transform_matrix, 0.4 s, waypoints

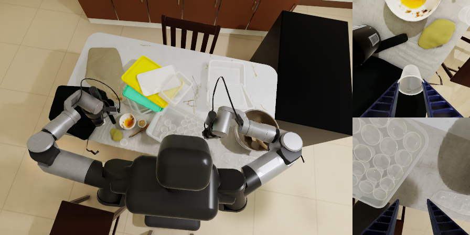R 249 -199 154, 0 0 -100, 18 -98 0, 48. L 306 454 131, -3 9 -100, -96 -28 1, 40. Camera 28 -2 1201, 30 1 -95, 8 -100 1
right matrix: 0.984 0.178 0.001 0.249 0.178 -0.984 -0.002 -0.199 0.001 0.002 -1.000 0.154; gripper: 0.048
left matrix: 0.278 -0.960 -0.033 0.306 -0.956 -0.280 0.088 0.454 -0.094 0.007 -0.996 0.131; gripper: 0.040

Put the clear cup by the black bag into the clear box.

right matrix: 0.984 0.177 0.001 0.249 0.177 -0.984 -0.003 -0.199 0.001 0.003 -1.000 0.154
left matrix: 0.049 -0.999 -0.001 0.319 -0.995 -0.049 0.088 0.285 -0.088 -0.003 -0.996 0.134; gripper: 0.037
